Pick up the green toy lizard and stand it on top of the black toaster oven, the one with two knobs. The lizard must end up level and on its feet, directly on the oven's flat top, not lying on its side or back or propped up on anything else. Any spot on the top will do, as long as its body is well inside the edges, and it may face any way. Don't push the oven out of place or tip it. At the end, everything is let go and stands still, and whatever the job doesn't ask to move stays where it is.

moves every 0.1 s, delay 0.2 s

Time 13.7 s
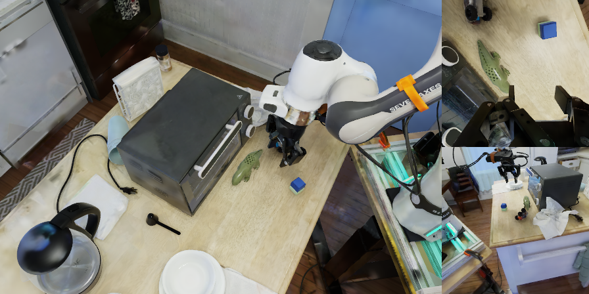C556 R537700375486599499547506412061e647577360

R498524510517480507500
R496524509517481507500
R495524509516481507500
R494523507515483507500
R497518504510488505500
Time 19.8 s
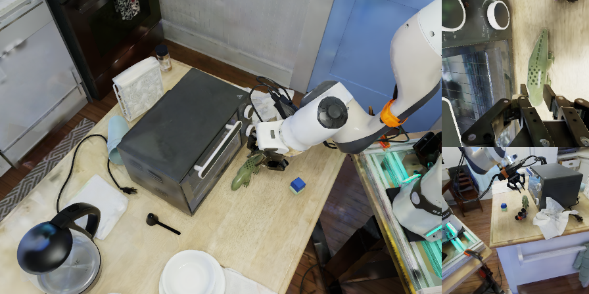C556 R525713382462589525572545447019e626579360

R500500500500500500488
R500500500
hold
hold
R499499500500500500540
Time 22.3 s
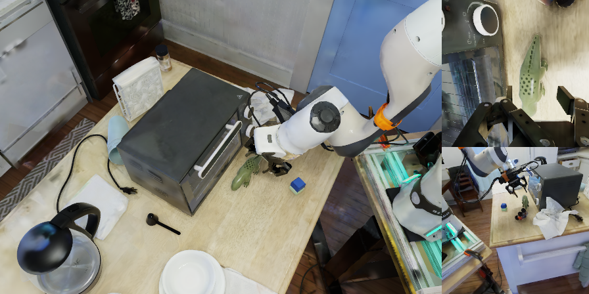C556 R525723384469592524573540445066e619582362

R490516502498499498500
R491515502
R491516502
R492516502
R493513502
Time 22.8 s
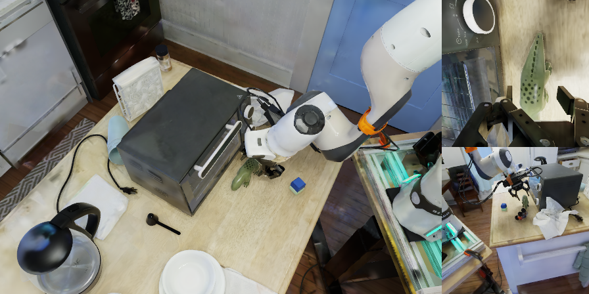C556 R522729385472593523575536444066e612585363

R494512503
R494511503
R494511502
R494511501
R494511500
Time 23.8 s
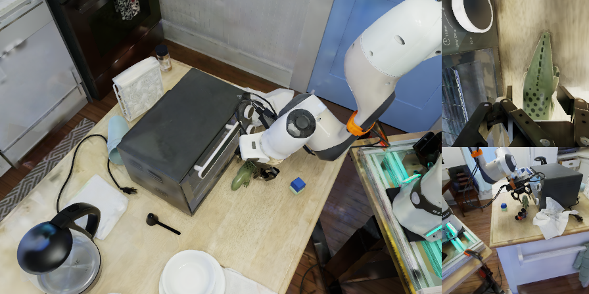C556 R520735387472594522575535444063e605588365

R498503499499499501460
R499503500500500501460
R500503500500500500460
R500503499500500500460
R500503499
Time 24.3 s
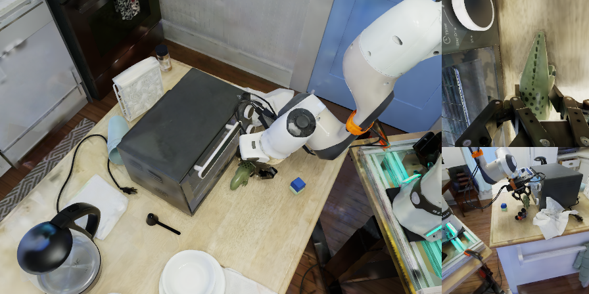C556 R519735387471593521575536445045e605589365

R500503499
R500503499
R500503499
R500503499
R501503499
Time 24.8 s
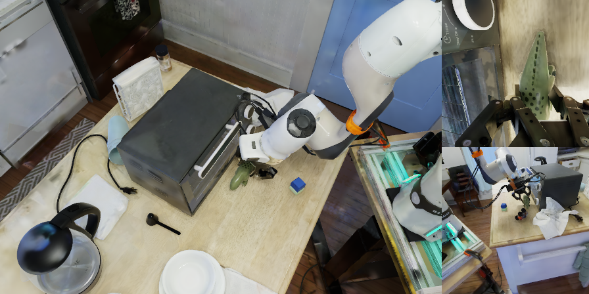C556 R519735387471593521575536445045e605589364

R501503499
R501503499
R501503499
R501503499
R501503499
R501503499
R501503499
R501503499
R501503499
R501503499
R501503499
R502501495
R503498491
R508498483
R513497475
R518497469
R523497467
R526498469
R528499474
R526499482501501498490
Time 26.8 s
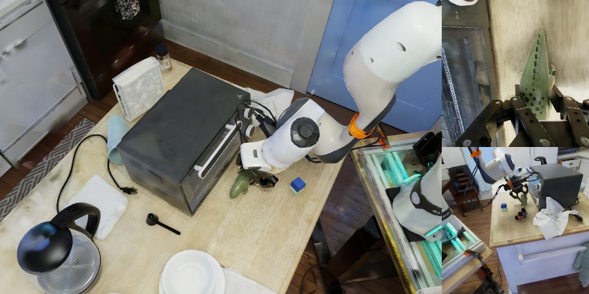C556 R520734377469593520575537445045e605588361

R524499488502501497490
R523499491502502497490
R521499494502502497523
R520499496503502497523
R519499498503501497523
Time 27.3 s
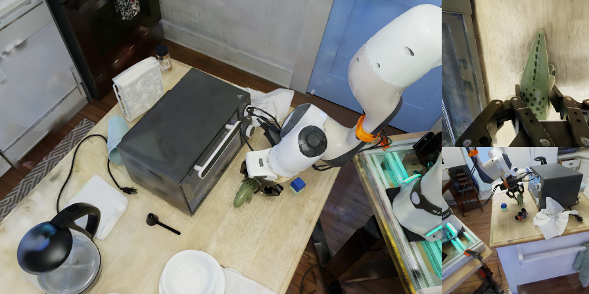C556 R522735372469593519575536444044e606587359

R516497500503501498516
R511494503503501499507
R508492505503501500500
R506491504
R505491502
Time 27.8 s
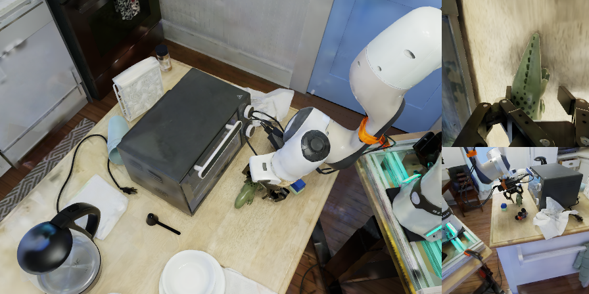C556 R526737371471594520576535444068e607587359

R503492501
R502495500
R501498500
hold
R499501499498500497505
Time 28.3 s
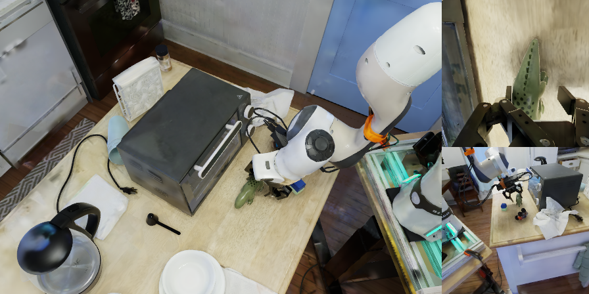C556 R527734372471593521575536445068e610586359

R499500499496500494505
R499499498493499490513
R500498499491497488509
R501499500490496486511
R501500501489496486500
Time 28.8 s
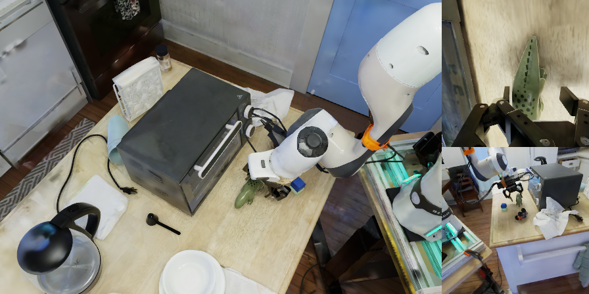C556 R527734370479596517577527442081e611585360

R499502501489496487500
R494504500489496488500
R491507500490497491500
R488510499491498493500
R487512499493499496500
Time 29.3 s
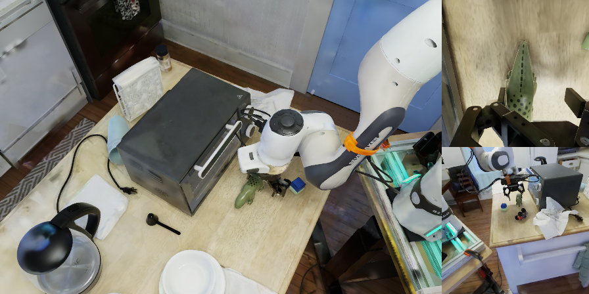C556 R530733370497600506582507442084e612585362

R486513498494499498500
R486511498495499500460
R486509499495499501460
R487507499496500501460
R487506500496500501460
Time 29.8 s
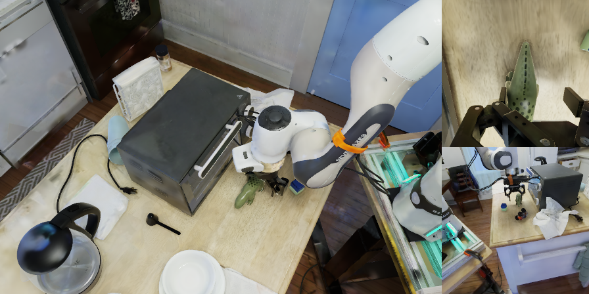C556 R530735370501600503582501443071e610586364

R487505500496500501460
R487505500496500501460
R489505500497500501460
R492505500498500501460
R495505500499500500460
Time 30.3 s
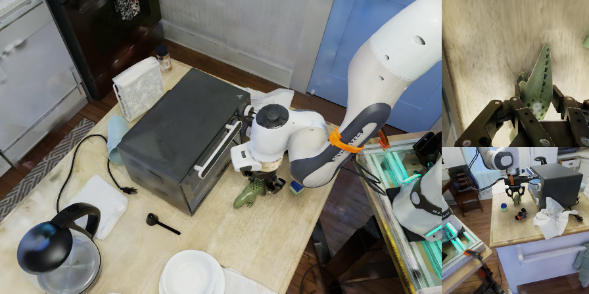C556 R528735370500600501582500443046e609586365

R498505499
R500505499
R501505499
R502505499
R502505499
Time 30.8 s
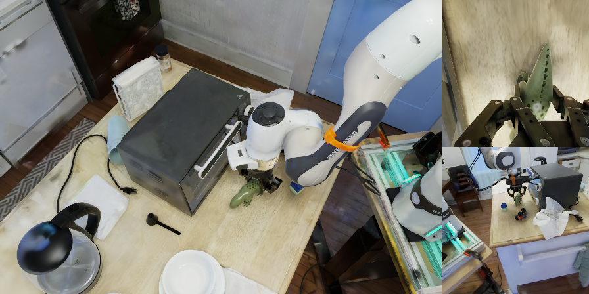C556 R526735370500600500582500443046e608587365

R502505499
R502505499
R502505499
R502505499
R502505499
R502505499
R502505499
R502505499
R502505499
R502505499
R502505499
R502505499
R504498497
R507491496
R510481493
R513472492
R516455493
R518442495
R518436498
R519435500503500502490
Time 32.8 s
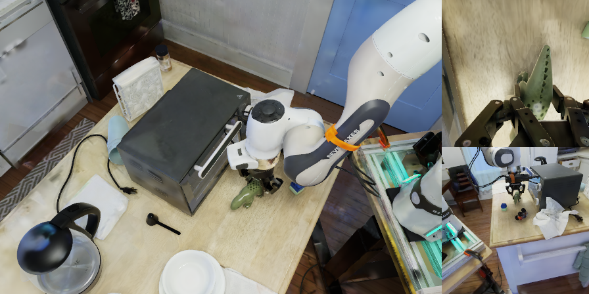C556 R527729367501600497582497443046e613585363

R518453502503500502490
R517470502503500501490
R516485502
R514493501
R512495501
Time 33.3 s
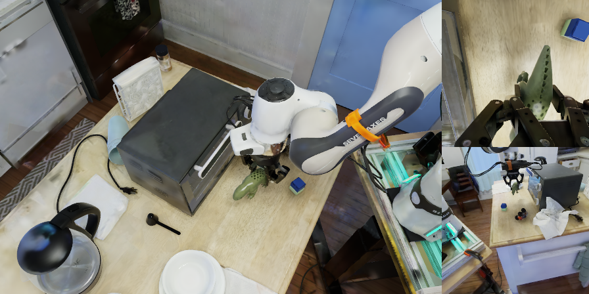C556 R528714367500600499583499444046e624580357

R511494501
R509493501
R507493501
R504494501
R502497500
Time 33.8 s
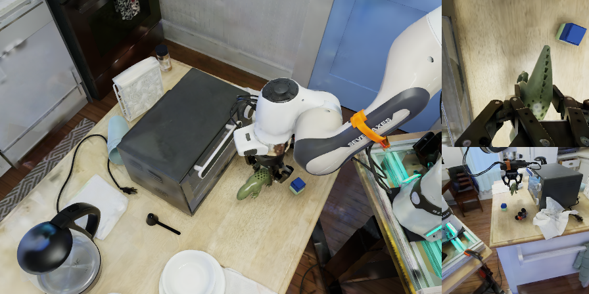C556 R531714367501600500583499444046e626579356

hold
R499502499
R498502499
R497502499
R497502500
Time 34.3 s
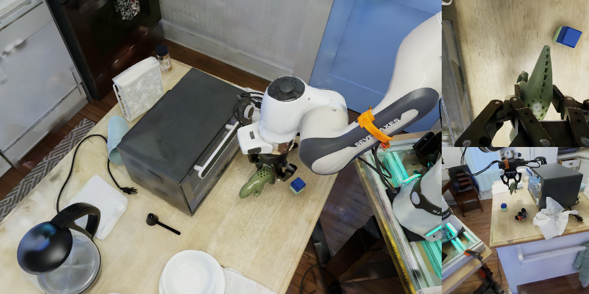C556 R532712367500600500583500444046e628579355

R497502500
R497502500
R497502500
R497502500
R497501500
R497500500
R497499500
R498499500
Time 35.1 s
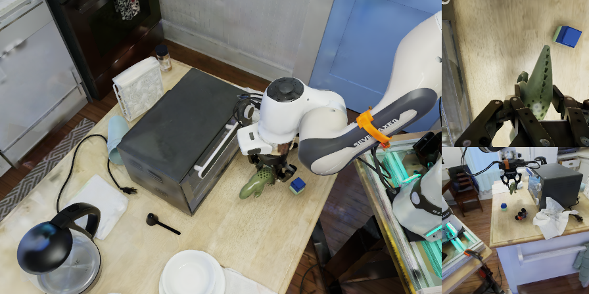C556 R532713367500600500582500443046e628579355

hold
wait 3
R500486501
R499471501
R497448503
R496430504
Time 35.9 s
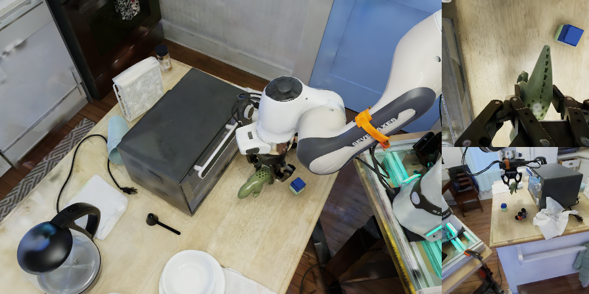C556 R531711367501600500582499443046e629578355

R490419509
R485417512
R474426519
R465436525
R460456527
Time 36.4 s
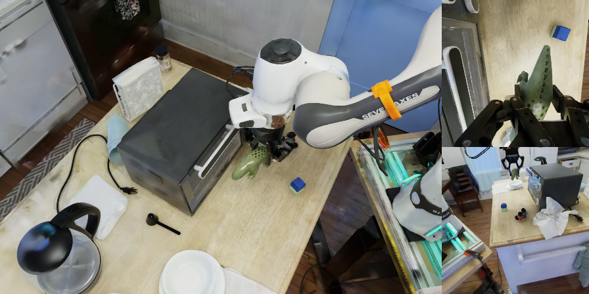C556 R524682371499600501581501442046e634577353

R457473529
R456486530499497498490
R465495526500497498490
R464499528501497498490
R463500530502498498490
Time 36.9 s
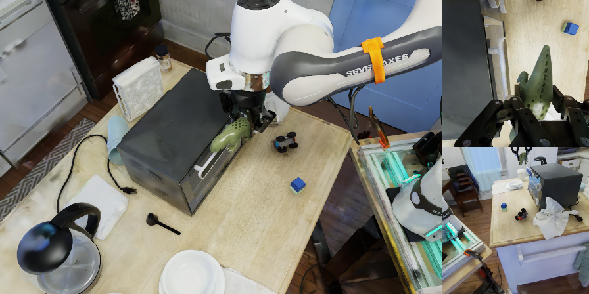C556 R511670378498600498581501442046e628579356

R459499533502498498490
R466500528502498498490
R464502529502498498490
R462503530502498498490
R458504533502497498490
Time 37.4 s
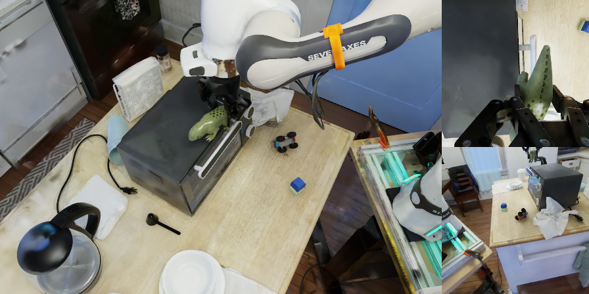C556 R499670385498600499581500441046e616583362

R465504529501497498490
R464509529501498498490
R463513529502498498490
R463515529502498499490
R467514525502497499490
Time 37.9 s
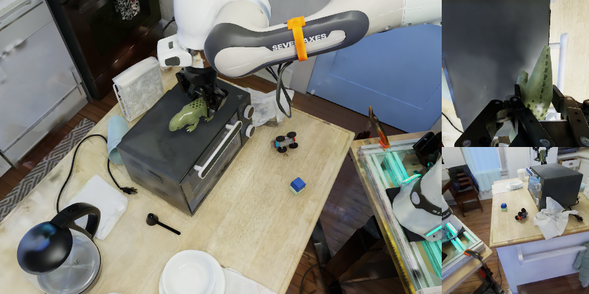C556 R486671394499600498581500441046e604590368

R475518521502497499490
R483519517502497498490
R489519514502498498490
R492517512502498499490
R495514512503498499490
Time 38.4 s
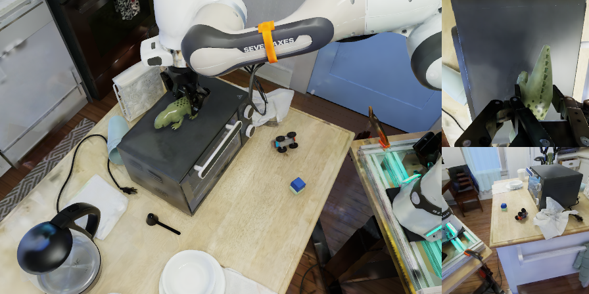C556 R477677398499600498581499442046e595598372

R496509511503498499490
R497509511503498500490
R498509510503498500490
R499511510503498500490
R498512509503498500490
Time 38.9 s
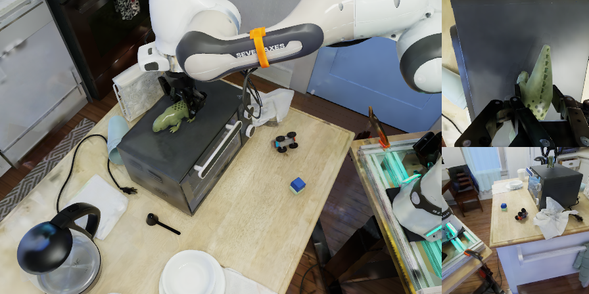C556 R476681399500600497581498442046e592600373

R498511509503498501490
R498508509503498501490
R498506510503498501490
R498505510503498501490
R498504510503498502490
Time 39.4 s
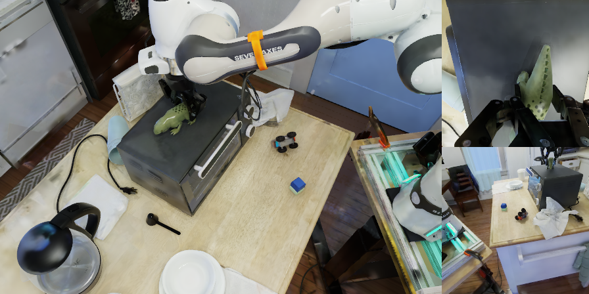C556 R477683399501600497581497442046e592601373

R498504509503498502490
R498504508503498501490
R500504505
R501503502
hold
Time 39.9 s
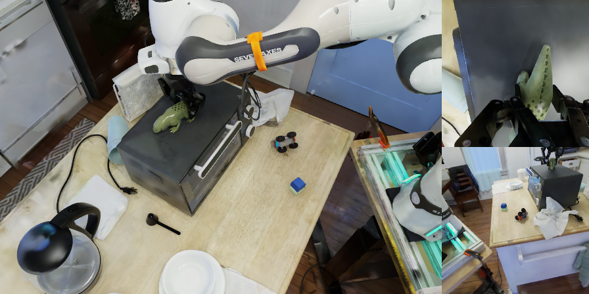C556 R476684401500600500582500443046e591601373

hold
R502501499
R502501499
R502501499
R502501499
R502501499
R502501499
R502501499
R502501499
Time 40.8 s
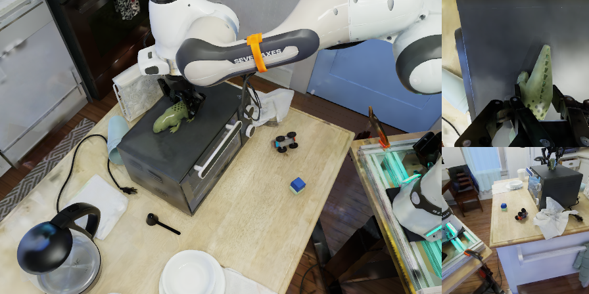C556 R475684402500600500582500443046e591601373

R502501499500500500522
R502501499500500500522
R502501499499500500522
R500498500500500500515
R498495501500500501506
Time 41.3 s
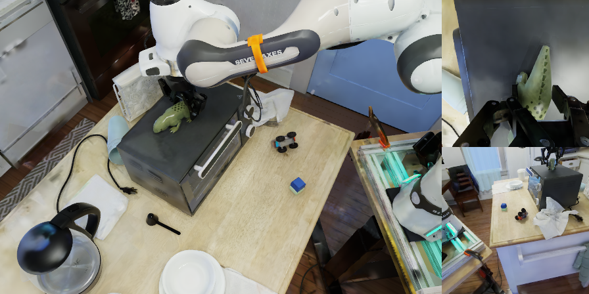C556 R477685401501600500583499444062e592601373

R497494502
R497494501
R498496501
R498498501
hold
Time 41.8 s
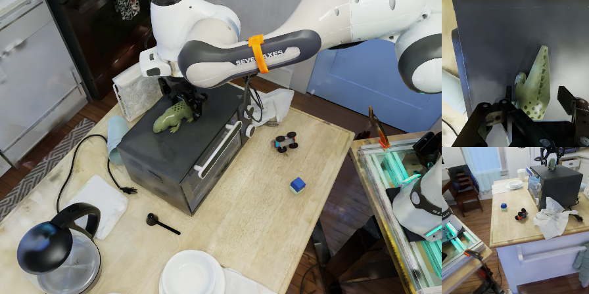C556 R476684401500600500583500444068e592600373

hold
hold
R498490501499500500520
R498479500499500500520
R499461500499500499517
R502447498499500498508
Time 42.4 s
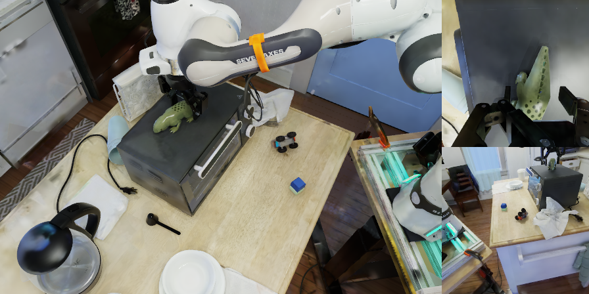C556 R475682402499600501582502443080e592600373

R504442497
R504442495
R503462493
R503481493498499498500
R502496494498499498500
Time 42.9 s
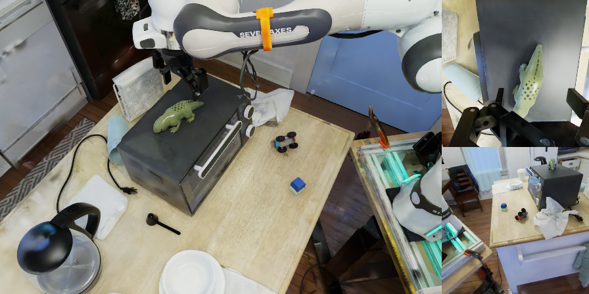C556 R475663403498600502582503443088e593600372

R503503494498499497500
R503503494497499497500
R503503494497499497500
R501503495498500498500
R499501497
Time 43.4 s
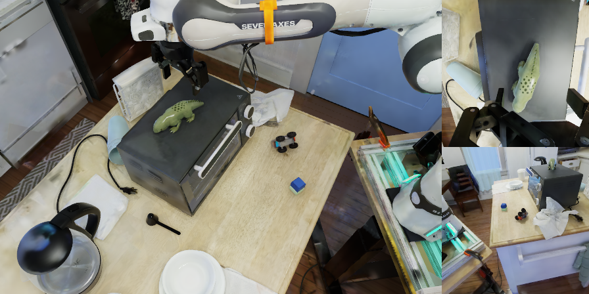C556 R476661402499600501582501443088e593600372

R499500498
hold
hold
hold
hold
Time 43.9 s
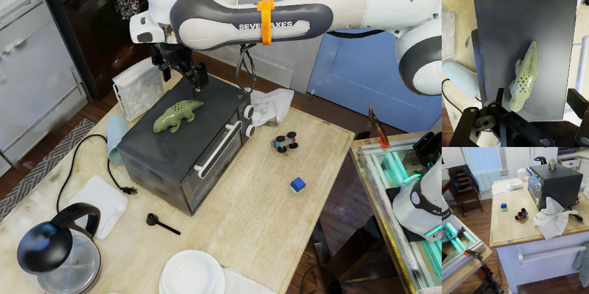C556 R476662401500600500582500443088e592600372

hold
hold
hold
hold
hold
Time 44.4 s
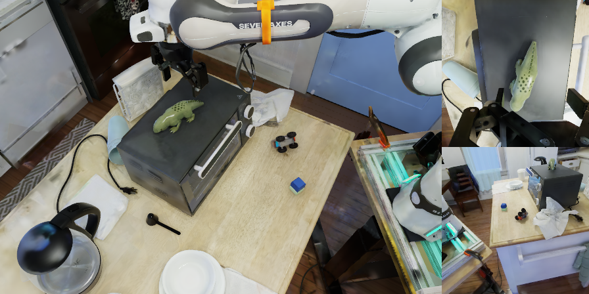C556 R476661401500600500582500443088e592601372

hold
hold
hold
hold
hold
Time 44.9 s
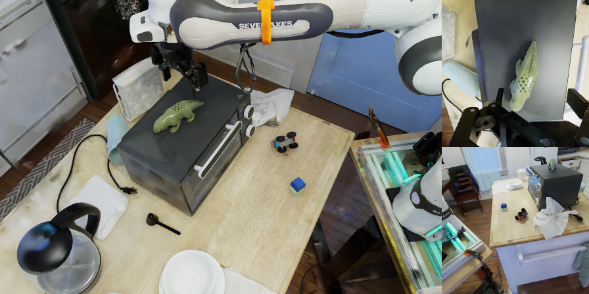C556 R476661401500600500582500443088e592601372

hold
hold
hold
hold
hold
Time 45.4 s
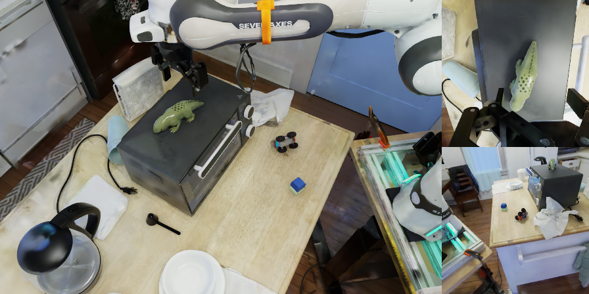C556 R476661401500600500582500443088e592601372

done
